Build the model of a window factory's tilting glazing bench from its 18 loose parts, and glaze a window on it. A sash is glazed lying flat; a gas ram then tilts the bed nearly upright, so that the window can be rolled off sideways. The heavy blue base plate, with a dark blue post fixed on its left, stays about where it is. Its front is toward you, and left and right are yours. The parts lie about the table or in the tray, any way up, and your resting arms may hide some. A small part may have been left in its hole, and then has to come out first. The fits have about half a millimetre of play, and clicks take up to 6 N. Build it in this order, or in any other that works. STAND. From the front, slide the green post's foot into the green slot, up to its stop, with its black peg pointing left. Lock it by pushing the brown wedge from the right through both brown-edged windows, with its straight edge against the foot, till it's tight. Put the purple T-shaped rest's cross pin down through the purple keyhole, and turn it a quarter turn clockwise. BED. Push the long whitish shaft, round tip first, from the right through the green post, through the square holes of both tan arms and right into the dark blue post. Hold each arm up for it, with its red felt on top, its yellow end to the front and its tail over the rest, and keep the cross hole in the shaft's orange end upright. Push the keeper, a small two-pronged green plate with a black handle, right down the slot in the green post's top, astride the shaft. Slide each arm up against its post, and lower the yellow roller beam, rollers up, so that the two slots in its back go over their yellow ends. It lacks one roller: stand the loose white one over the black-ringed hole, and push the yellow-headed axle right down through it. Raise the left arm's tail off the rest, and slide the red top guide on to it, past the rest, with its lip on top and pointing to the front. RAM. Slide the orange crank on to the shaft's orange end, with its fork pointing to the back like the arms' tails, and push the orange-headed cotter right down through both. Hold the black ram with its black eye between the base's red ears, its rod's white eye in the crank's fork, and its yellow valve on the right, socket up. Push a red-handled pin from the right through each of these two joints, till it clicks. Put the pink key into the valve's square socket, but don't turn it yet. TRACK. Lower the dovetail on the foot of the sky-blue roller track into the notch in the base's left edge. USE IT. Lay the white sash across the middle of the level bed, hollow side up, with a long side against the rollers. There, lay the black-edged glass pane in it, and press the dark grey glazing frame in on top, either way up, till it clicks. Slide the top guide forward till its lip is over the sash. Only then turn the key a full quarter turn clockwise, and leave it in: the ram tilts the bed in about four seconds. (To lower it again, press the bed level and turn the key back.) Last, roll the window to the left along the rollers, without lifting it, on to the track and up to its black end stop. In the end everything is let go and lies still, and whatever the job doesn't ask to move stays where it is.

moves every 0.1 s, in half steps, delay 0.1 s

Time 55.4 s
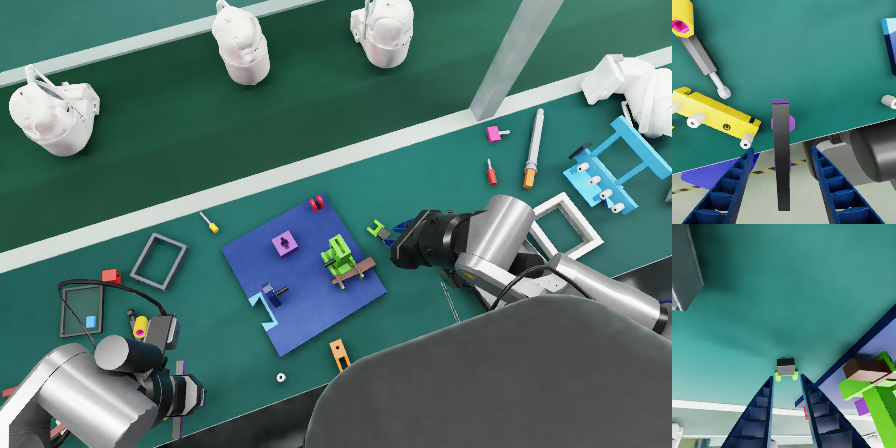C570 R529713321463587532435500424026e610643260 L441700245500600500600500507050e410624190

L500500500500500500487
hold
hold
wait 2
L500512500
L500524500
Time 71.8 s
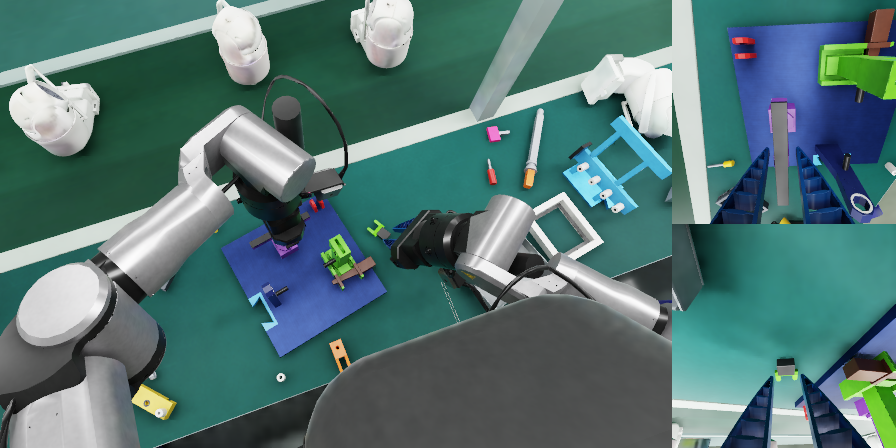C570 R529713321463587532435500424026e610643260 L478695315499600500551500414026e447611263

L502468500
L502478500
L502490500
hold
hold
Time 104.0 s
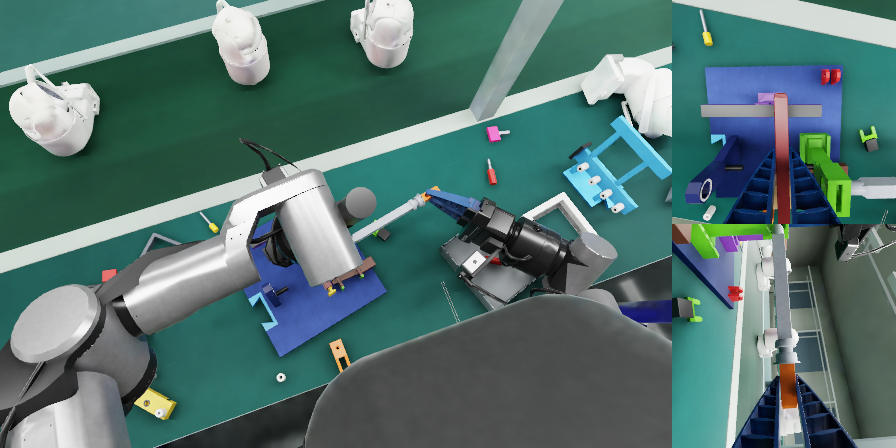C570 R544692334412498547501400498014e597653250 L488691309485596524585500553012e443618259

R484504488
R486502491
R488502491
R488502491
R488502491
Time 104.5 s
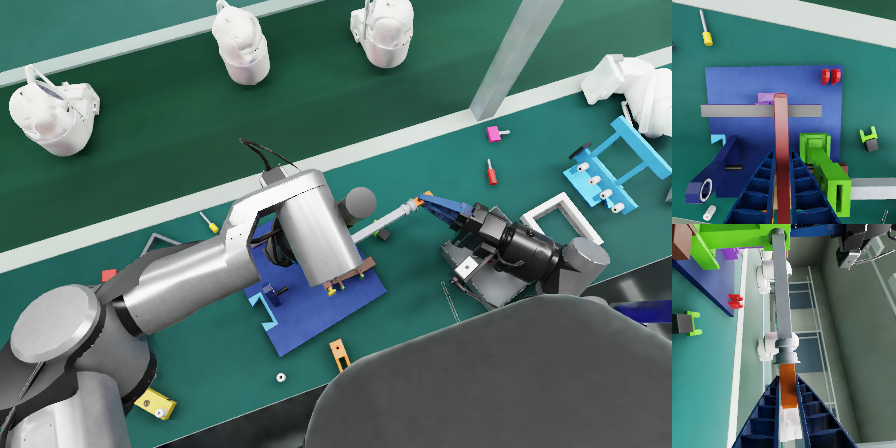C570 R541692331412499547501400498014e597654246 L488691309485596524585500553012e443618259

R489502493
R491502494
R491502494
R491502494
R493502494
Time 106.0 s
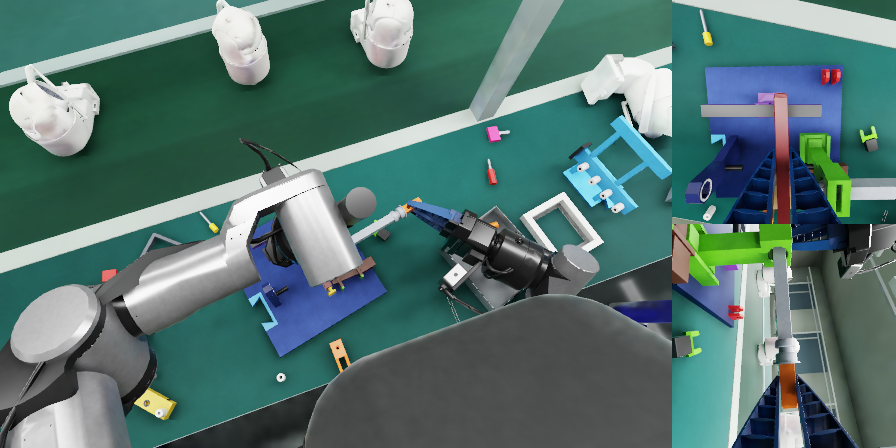C570 R536692328412499547501400498014e595655242 L488691309485596524585500553012e443618259

R497502497e508496500
hold
hold
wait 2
R495500497 L500502500
R489500493 L500502498496502499490
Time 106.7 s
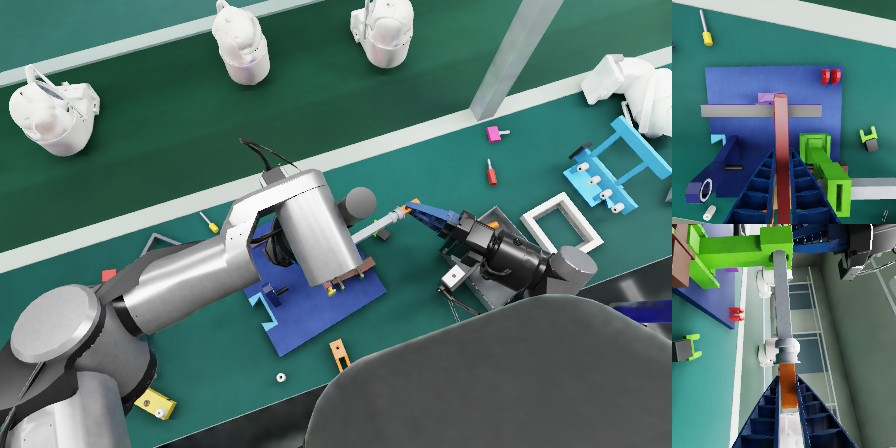C570 R535692328412499547501400499014e596654241 L488691309485596524585500553012e443618259

R491502494
R491502494
R489502493
R489500493
R491500494 Le499486506
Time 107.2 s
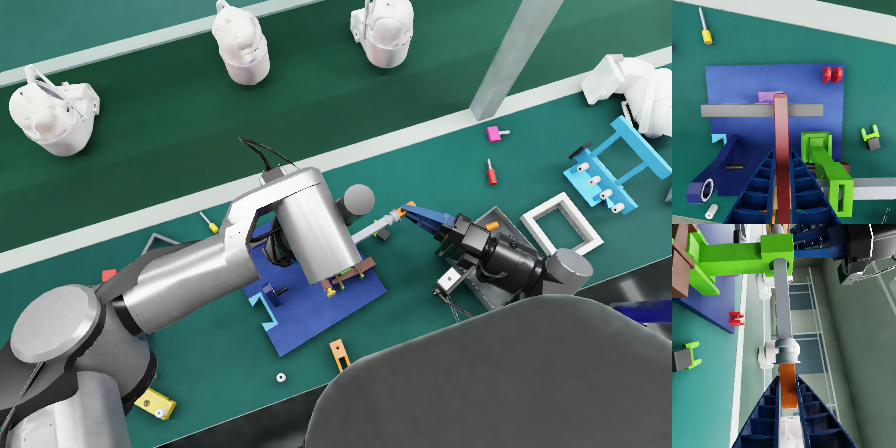C570 R533692327412499547501400498014e595655240 L488692309485596523585501553012e443618259

R491500494 Le499484506
R491502494 L494502499
R491502496 L498502500
R491502496
R493500496e509496498
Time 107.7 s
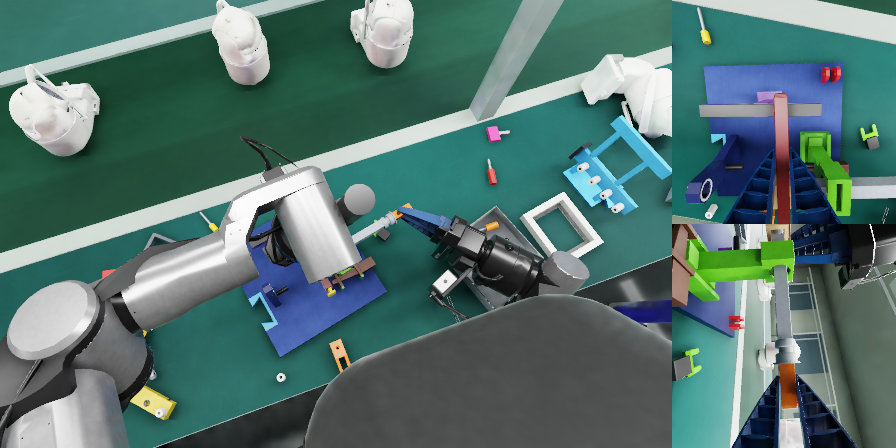C570 R531692326412499547501400499014e595655239 L488692309485596523585501552012e443616259

R493500494e511496498
R493502494
R493500496
R495500497
R493500494
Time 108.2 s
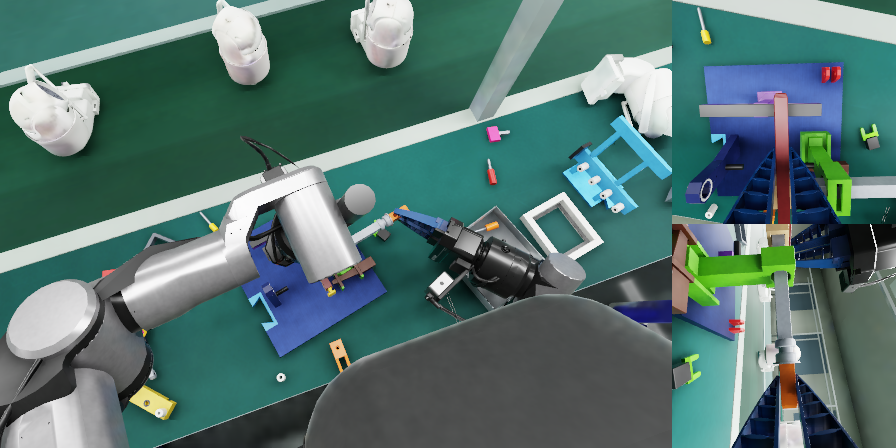C570 R530692325412499547500400499014e596655238 L488692309485596523585501552012e443616259

R493500494 Le499488504
R491500496 Le499488504
R493500496
R495500497
R497500497
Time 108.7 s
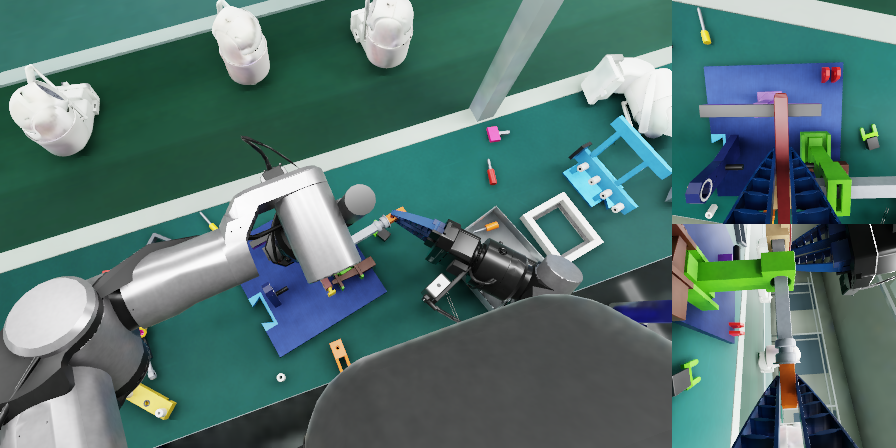C570 R528692324412499547501400499014e595655237 L488692309485596523585501552012e443615260

hold
hold
R491500496 L503500503
R487500493 L507500504
R486500491 L511500505
R488500491 L511500505
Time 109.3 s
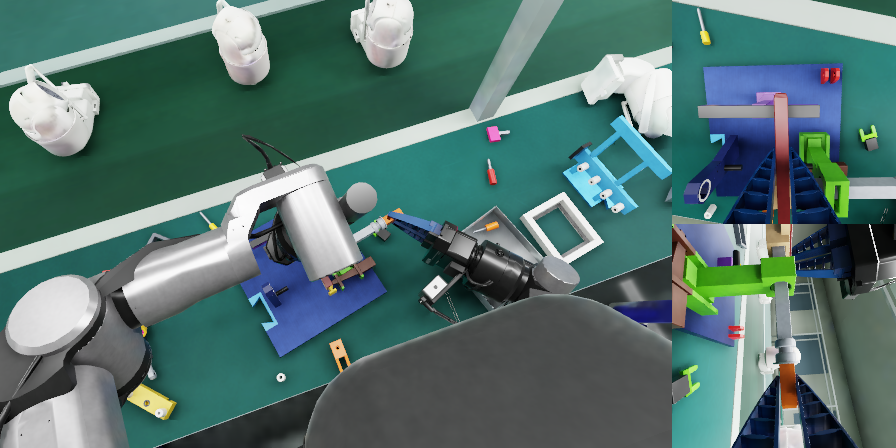C570 R527692323412499547501400499014e595655236 L489692309485596523585501553012e443614260

R489500493 L509500504
R491500494 L510500502
R491500494 L508500502
R493500496 L506500501
R495500497e510496502 L506500501
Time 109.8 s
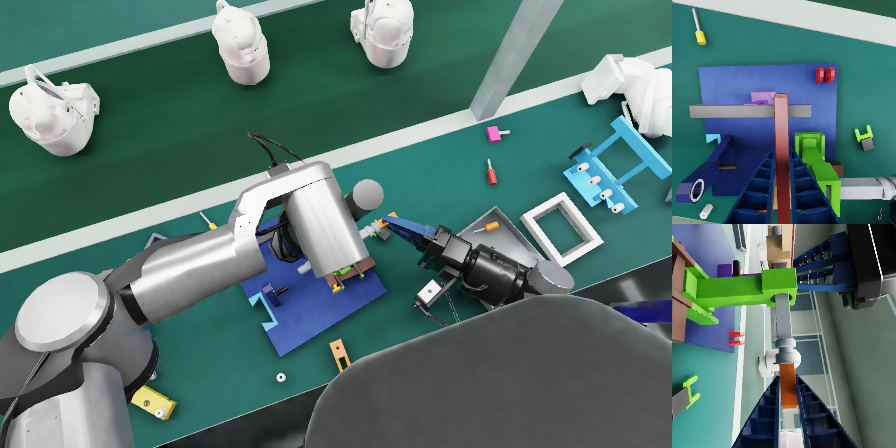C570 R524692321412499547501400499014e594655235 L490692310485596523585501553012e445614261

R495500497e512496503 L508500502
R493502494 L510500502
R495500497 L507500504
R495500497 L505500503
R495500497 L506500501
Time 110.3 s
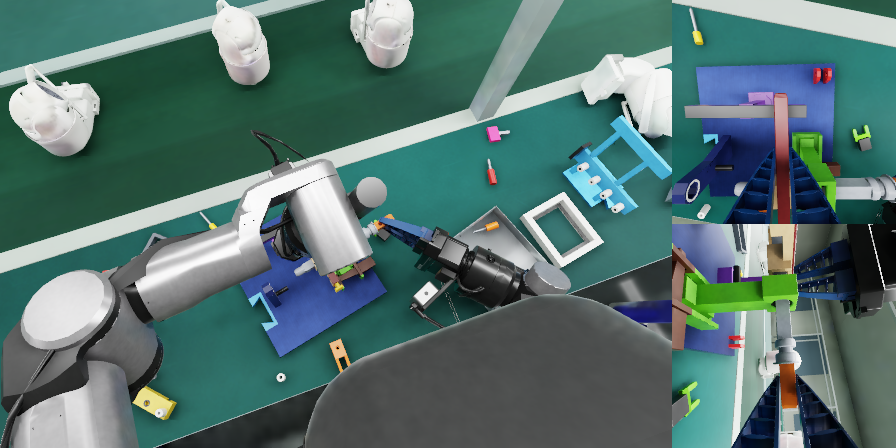C570 R523692321412499547501400499014e595655235 L491692311485596523585501553012e446614262

R493500496 L508500502
R497500497 L507500504
L509500504
L509500504
Re511496505 L509498504
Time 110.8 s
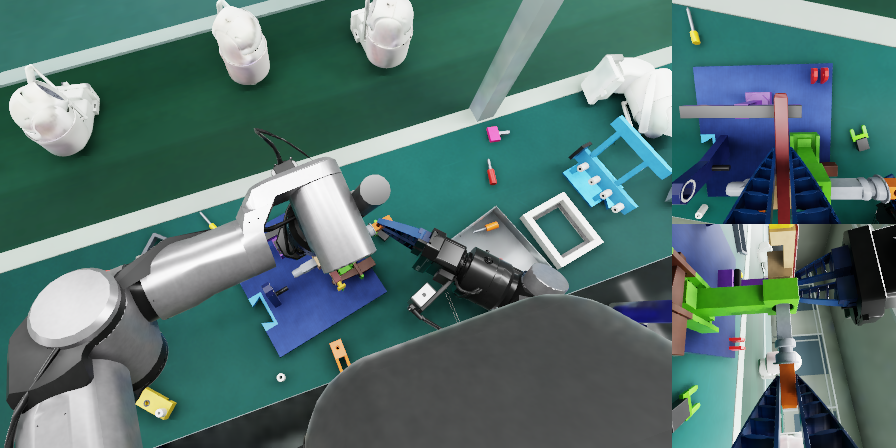C570 R522692320412499547501400499014e595655234 L492692312485596522585501553012e447614262

Re511496505 L508498502
L506500501
hold
hold
hold
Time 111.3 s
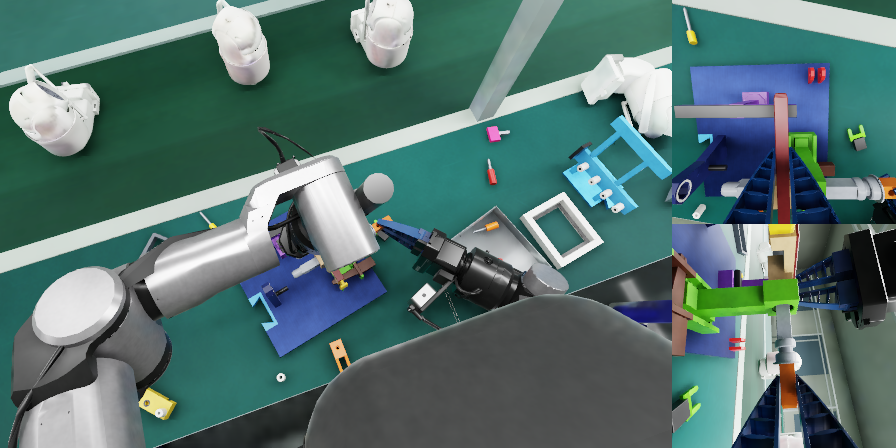C570 R522692320412499547501400499014e596655235 L493692312485596522585501552012e448614262

L500500500500500500514
L500500500500500500507
L500500500500500500505
hold
L501488496
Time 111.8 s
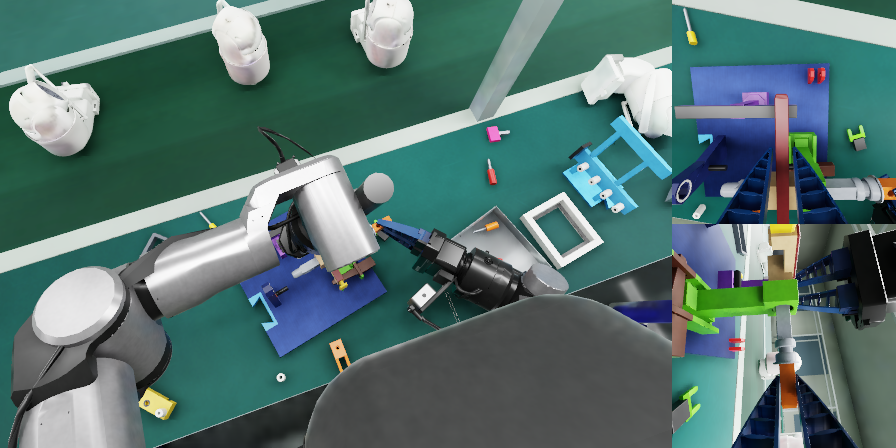C570 R522692320412499547501400499014e596654235 L493692312485596523585501552019e448614262

L503478495
L504470493
L504472493
L503484495
L500496498
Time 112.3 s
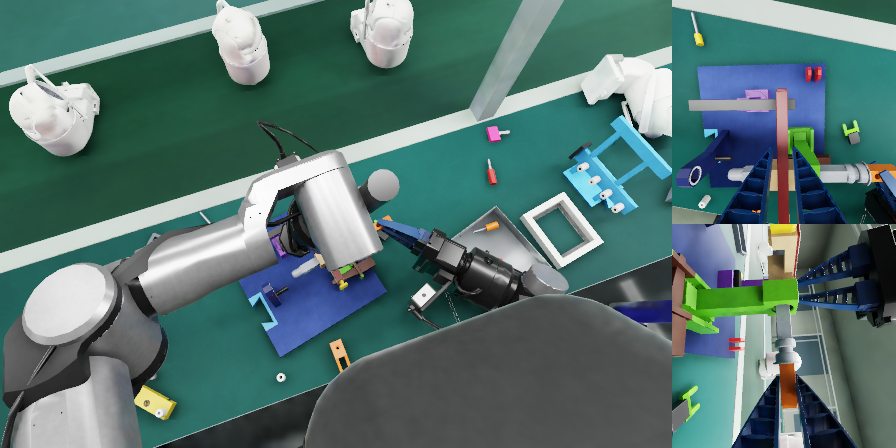C570 R522692320412499547501400499014e596654235 L494687311485596523585501552019e448612263

Le500490502
Le500490502
hold
hold
hold
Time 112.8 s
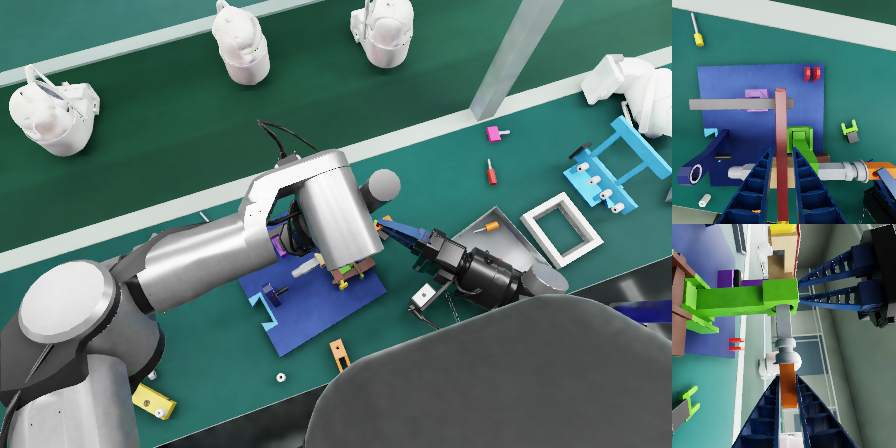C570 R522692320412499547501400499014e596654235 L494686311485596523585501552019e447611263

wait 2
L495498497499496498500e493502496
L484494490494484488500e475512486
L465488484489470477500e449524470
L439482480485458468500e429532453
L417476479485448466500e418536436
L399474477487446466500e419536426
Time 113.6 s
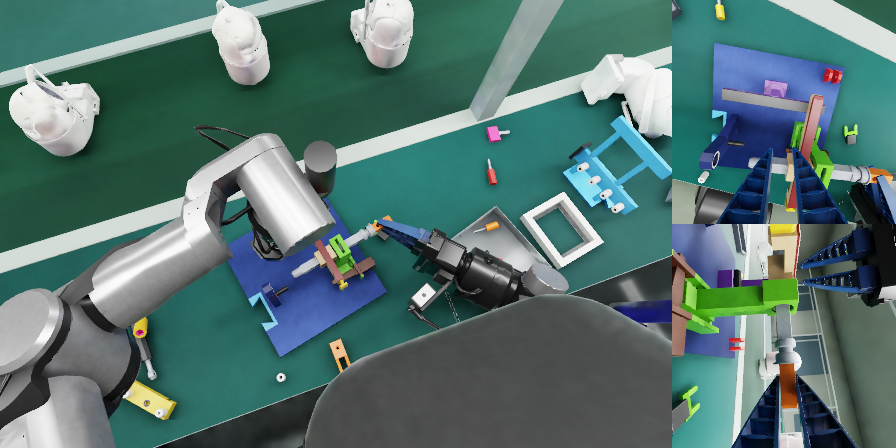C570 R522692320412499547501400499014e596654235 L485683308498599513570493571019e437615256

L392474471490448471500e422530420
L392476469493454478500e434522423
L410478471495466485500e451514435
L443486481498478491500e471508458
L479494493499490496500e490502483
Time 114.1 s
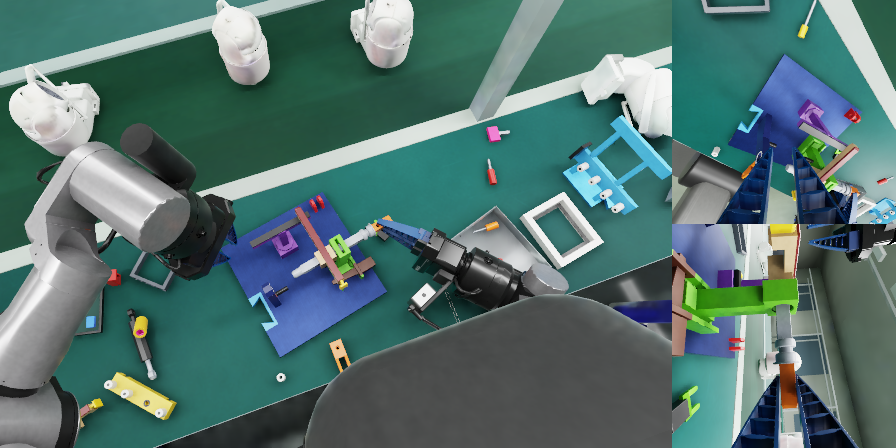C570 R522692320412499547501400499014e596654235 L460677301513599508536487592019e421621239

hold
hold
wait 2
L494504499e497504495
L479514493499490496500e494512480
L457528482497478493500e489524460
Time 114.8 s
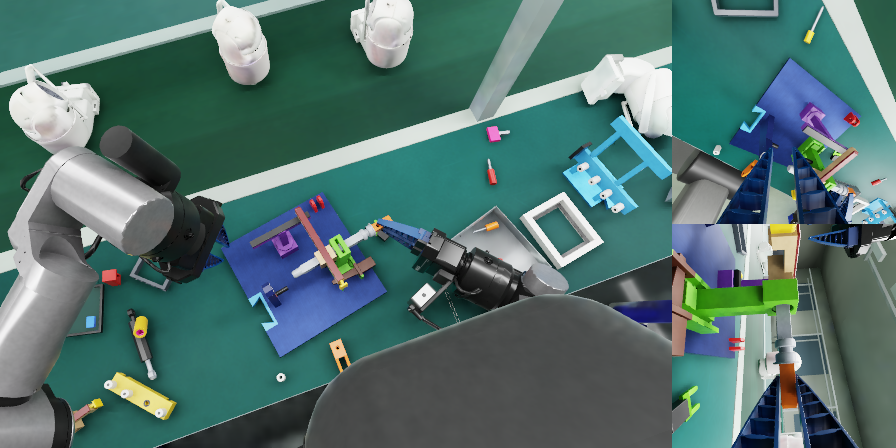C570 R522692320412499547501400499014e596654235 L458677300515598508533487594019e419622236

L431544470496470493500e483532441
L410556455495462495500e481536424
L389566437493456496500e482536408
L373570417490452498500e485532394
L360572396489448502500e487524386
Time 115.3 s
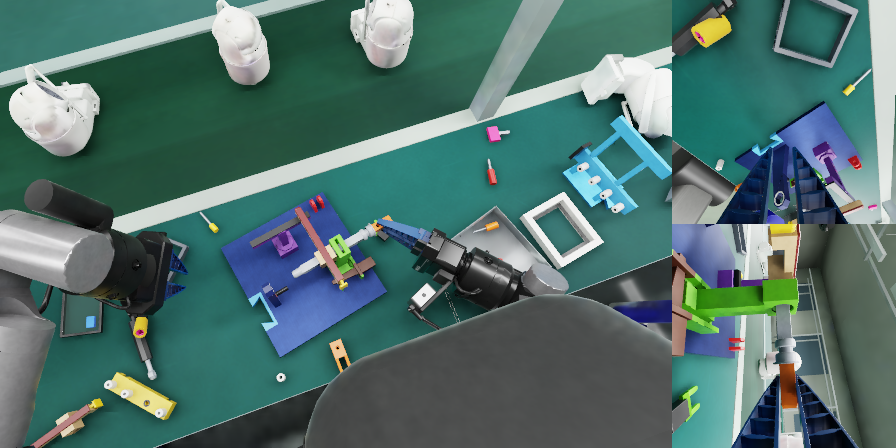C570 R522692320412499547501400499014e596654235 L437690290517598509502490600019e416629219

L353568374488448507500e493514379
L353560353485450511500e497504380
L361548345485452513500e502494385
L372534343484458515500e505486397
L389520351486464517500e506480411
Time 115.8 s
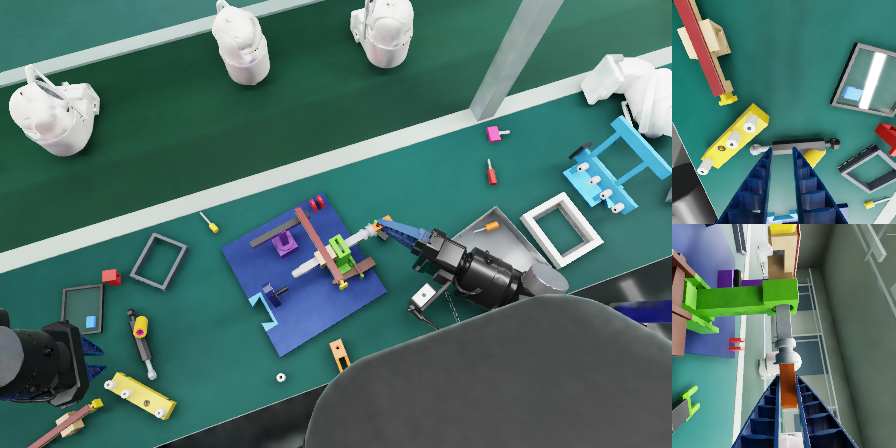C570 R522692320412499547501400499014e596654235 L401704256506600504460499592019e414631192

L408508372488472516500e507478426
L435500401489480512500e506482448
L461498440494490509500e505488470
L483500476497496503500e503496488
L495500495
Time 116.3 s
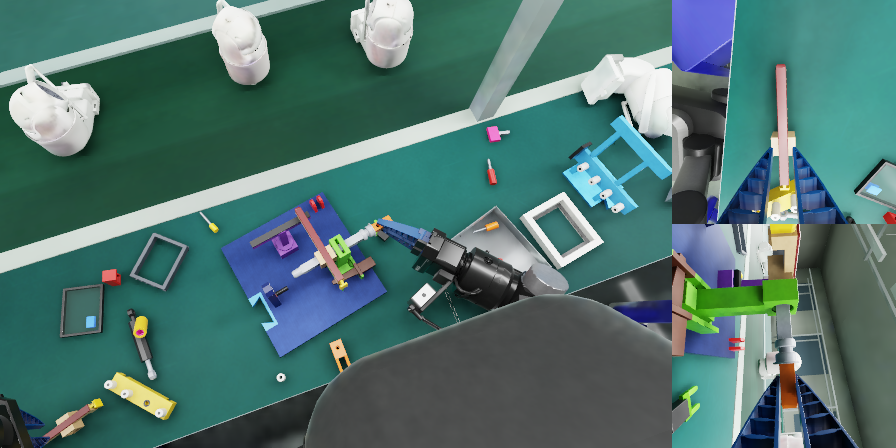C570 R522692320412499547501400499014e596654235 L384706232496600495444502583019e416628177

hold
hold
hold
L498512500500500500509
L498524500500500500509
L502532500500500498506
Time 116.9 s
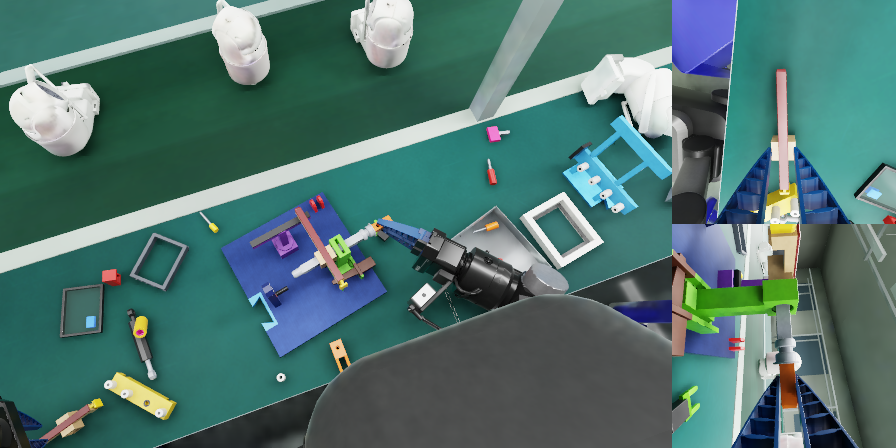C570 R522692320412499547501400499014e596654235 L383707231496600495443502582024e416628177

L502530499
L500518500
L500518500
L500520502
L502518499
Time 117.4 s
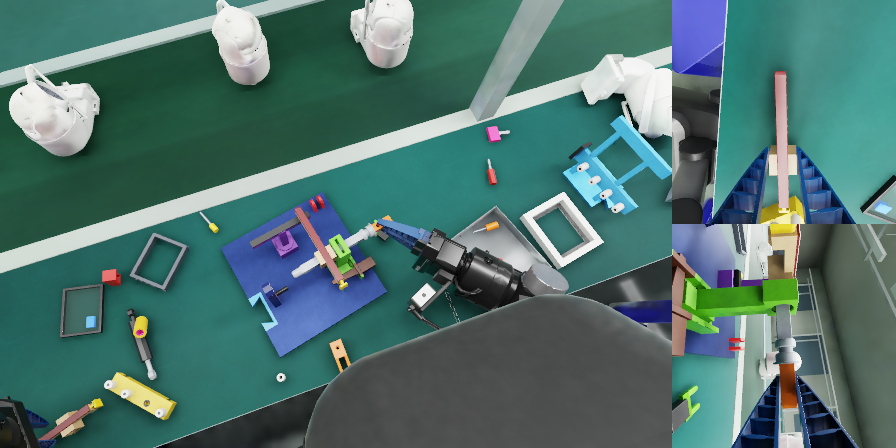C570 R522692320412499547501400499014e596654235 L383712231497600495443502582027e417630178

L502516500
L500518500
L502518500
L500516500
L501514502
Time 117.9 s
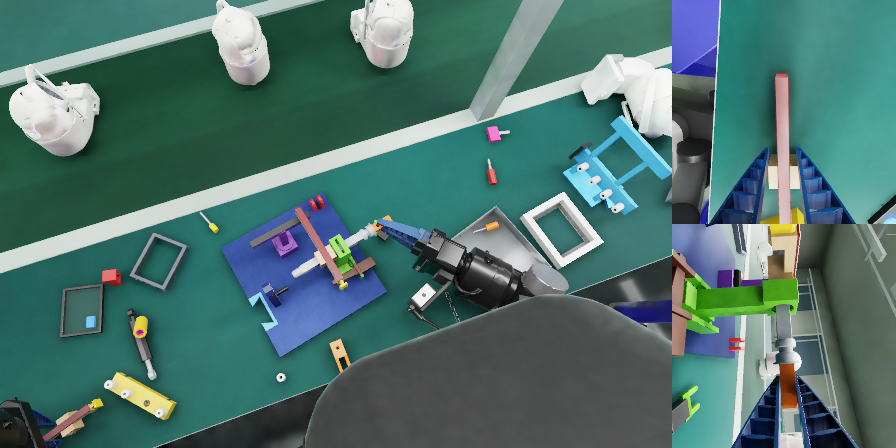C570 R522692320412499547501400499014e596654235 L383716231497600495443502582027e418631179

L501508502
L501504502
L500502500500500500473
L500502500500500500473
L502502500500502500485
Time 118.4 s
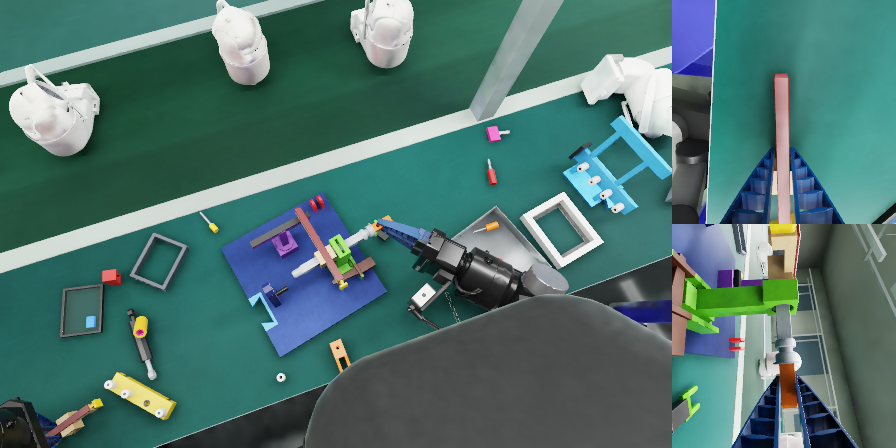C570 R522692320412499547501400499014e596654235 L383717231497600495443502582014e418632179

L502502500500502500489
L502502500500500500489
L502502500500500500489
L500490500
L500478500
L500480500
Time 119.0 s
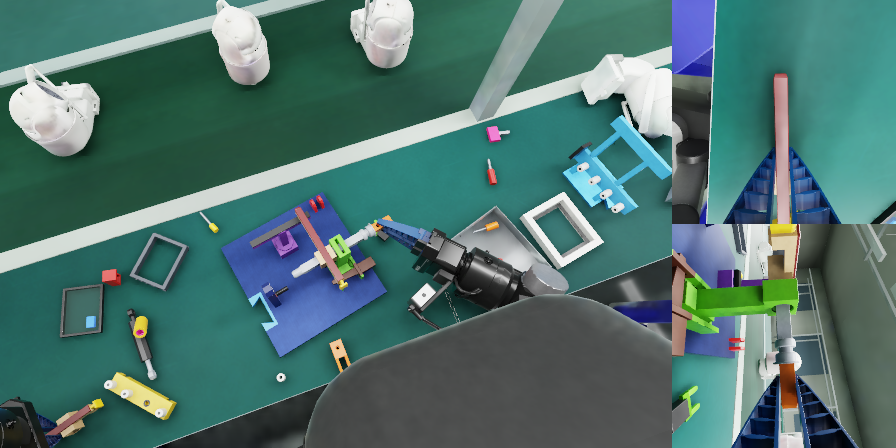C570 R522692320412499547501400499014e596654235 L383717231497600495444502583012e418632179

L498478501
L500474500
L496478501
L498490500
hold
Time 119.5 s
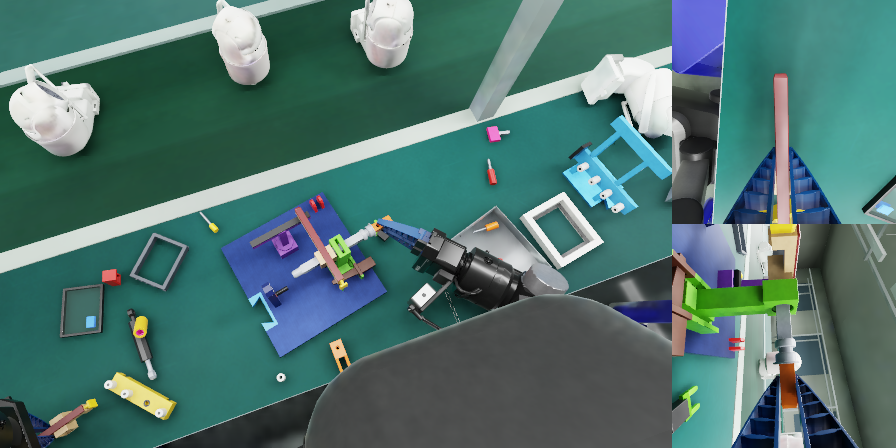C570 R522692320412499547501400499014e596654235 L383712231497600495444502583012e417630179

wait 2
L504490517502504499490e494496507
L518468564507518496490e483492529
L536438621514536493490e469482554
L554406658518548492490e458468576
L565384661518556494490e455454586
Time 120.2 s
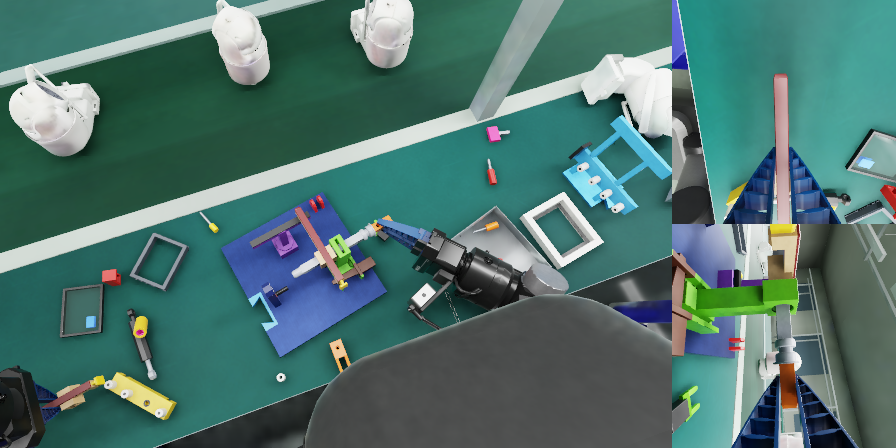C570 R522692320412499547501400499014e596654235 L389703247501600502458499591012e413627185

L573370644517560496490e460444585
L572370615515558499490e466436576
L563382582510550500490e475438564
L549408552506540501490e482446549
L528442529503524503490e491464531
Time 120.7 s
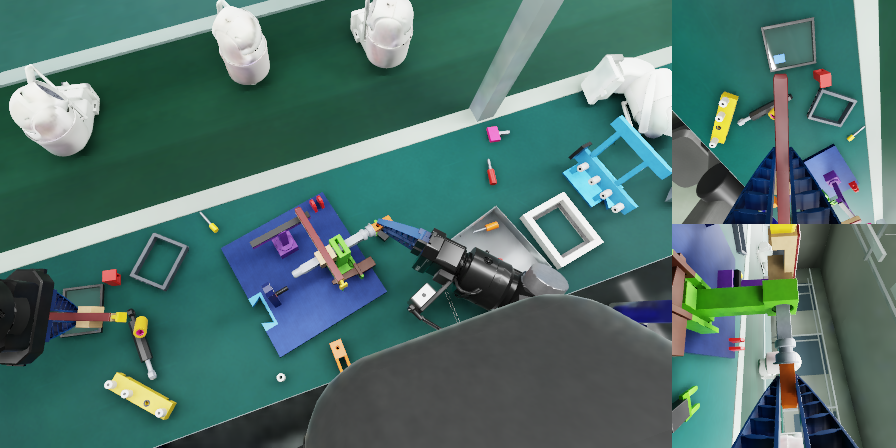C570 R522692320412499547501400499014e596654235 L406674276508599511504488599012e404614203

L510476510501510502490e497486514
L502496500
hold
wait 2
L507502504e500502508
L527510515498506501490e504508519
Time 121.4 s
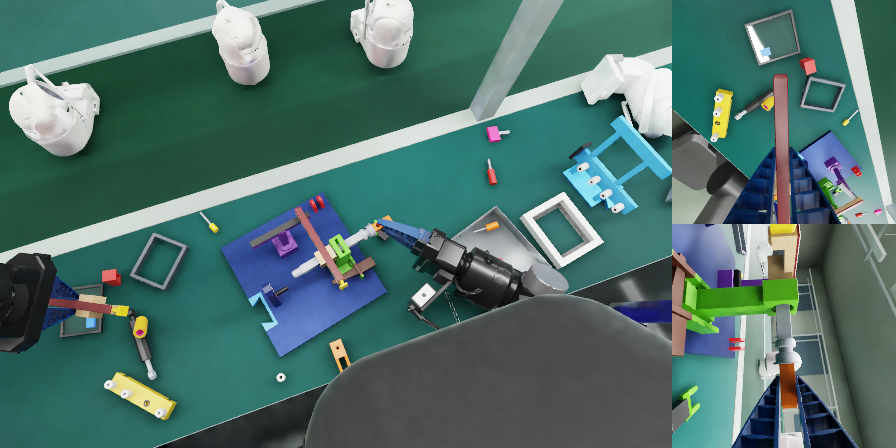C570 R522692320412499547501400499014e596654235 L409669278508599512511487599012e404610207

L553522529498514501490e508512537
L578530543499524504490e513516552
L599534550501530506490e520518566
L621534555500534508490e525516578
L633530553502540511490e533510588
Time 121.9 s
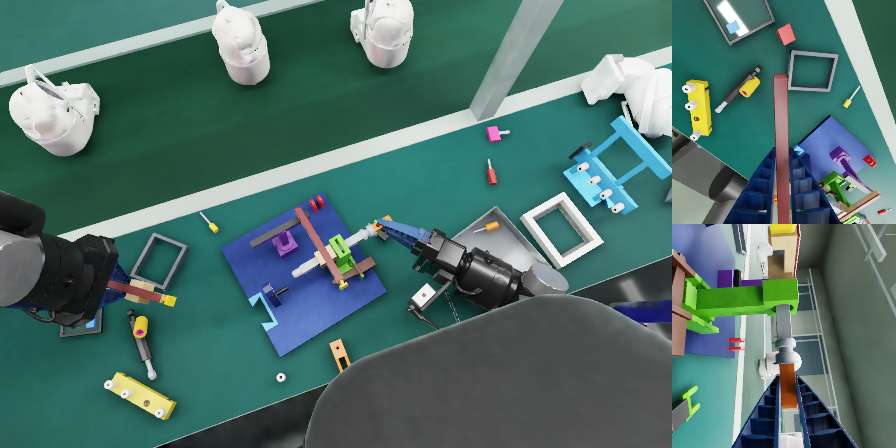C570 R522692320412499547501400499014e596654235 L426675287506599509528490595012e407613218

L639526548505546515490e540502591
L637522538506548518490e544496592
L633518529508550520490e551488590
L619514519509548523490e552480584
L602512511509546523490e552476576
